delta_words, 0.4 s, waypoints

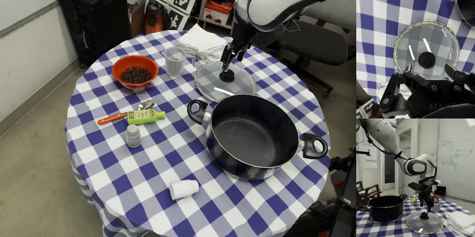R 240 484 618, 1 100 -2, -71 0 -70, 83. Camera 570, 7 80 60, 100 -9 0

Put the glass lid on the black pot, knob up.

R left 4 down 34 away 7 tipaway 1 tipleft 1 open 1
